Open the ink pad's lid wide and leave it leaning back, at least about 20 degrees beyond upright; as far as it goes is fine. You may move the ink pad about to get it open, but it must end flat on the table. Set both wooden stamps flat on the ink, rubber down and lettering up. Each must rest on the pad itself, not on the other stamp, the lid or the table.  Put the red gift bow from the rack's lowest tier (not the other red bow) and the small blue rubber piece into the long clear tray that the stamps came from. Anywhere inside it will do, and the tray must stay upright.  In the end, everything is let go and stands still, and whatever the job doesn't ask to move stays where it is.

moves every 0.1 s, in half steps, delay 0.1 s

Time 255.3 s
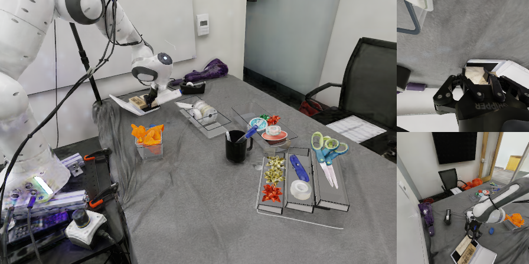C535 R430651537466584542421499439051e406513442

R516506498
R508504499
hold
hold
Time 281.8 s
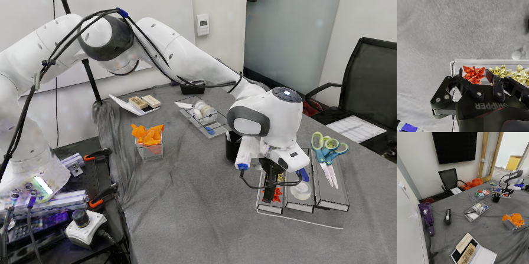C535 R547652371498600500535501594066e442539404

R509506495
R504502499
R502498502
R500496502
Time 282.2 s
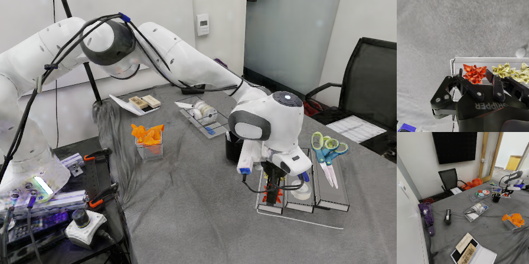C535 R549654370500600500534500594066e443541403

R498496500
R496498501
R496498501
R496498501
R496498501
R496498501
R496498501
R496498501
R496498501
R496498501
R496498501
R496498501
R496498501
R496498501
R496498501500500502460
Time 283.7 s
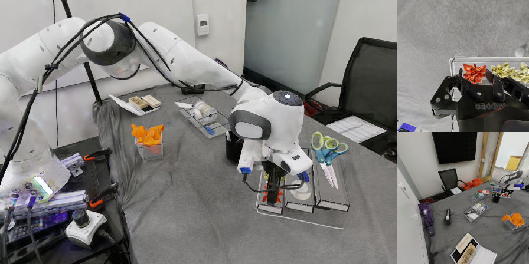C535 R549654370500600500534500594066e443542403

R496498501500500502460
R496498501500500502460
R496498501500500502460
R496498501500500502460
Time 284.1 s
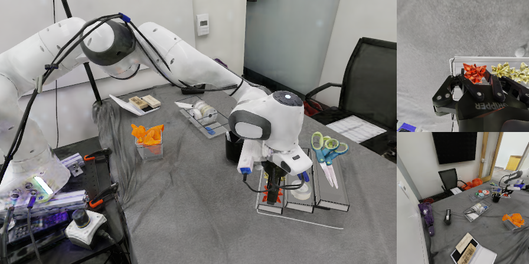C535 R549654370500600500534500594056e443542403

R496498501500500502460
R496498501
hold
hold
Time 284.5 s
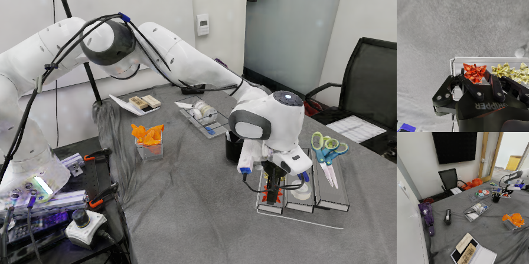C535 R549654370500600500534500594056e443541403

hold
R500466500
R500432500
R498400502
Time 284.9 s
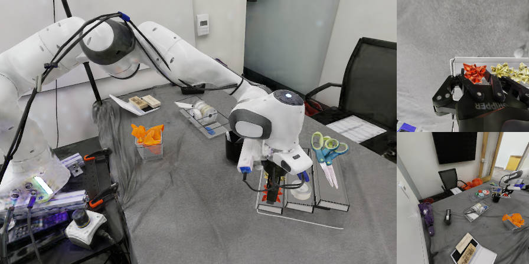C535 R549652370499600500534500594056e443540403

R495382505500498500490
R482370517500494500490
R470366529500490500490
R459364540500484500490
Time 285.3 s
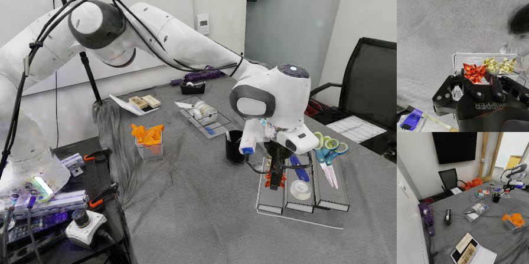C535 R549635371500600500533500594056e440531405

R453362549500480502490
R447368562500474502490
R444374571502470500490
R447404577502468500490
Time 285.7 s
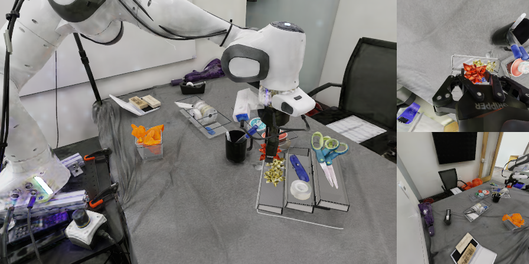C535 R544614379499600500524500597056e432517409

R449432580502468500490
R453454580500468500490
R467474553498476498490
R474486554498474498490
